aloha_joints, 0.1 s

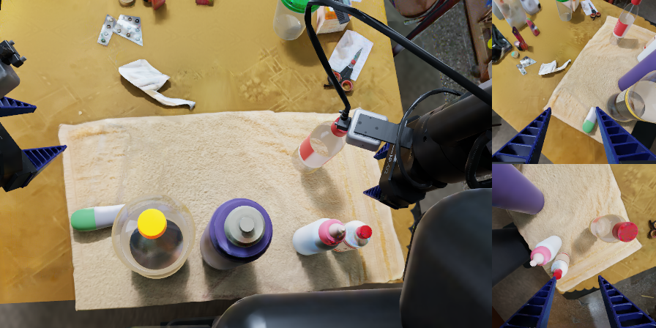R joints -91 -67 55 -134 -103 89 -66, 256 -112 262, 6 15 -99, 92 -40 0, 60. L joints 23 75 56 -116 118 84 129, 298 344 329, 41 -54 -73, -80 -61 0, 63. Camera 104 190 860, 27 -17 -95, -4 -99 16
[0.409, 1.307, 0.982, -2.024, 2.052, 1.472, 2.247, 0.61, -1.589, -1.176, 0.960, -2.331, -1.798, 1.557, -1.153, 0.58]

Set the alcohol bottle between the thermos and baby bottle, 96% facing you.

[0.409, 1.307, 0.982, -2.024, 2.052, 1.472, 2.247, 0.61, -1.683, -1.032, 1.029, -2.094, -1.798, 1.666, -0.942, 0.58]
